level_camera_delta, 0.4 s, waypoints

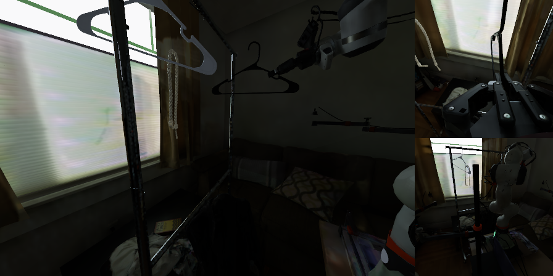R 301 -185 656, -88 34 34, 36 -1 93, 7. Camera 802, 0 18 98, 100 0 0

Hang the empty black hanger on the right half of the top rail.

R462375514498504497493
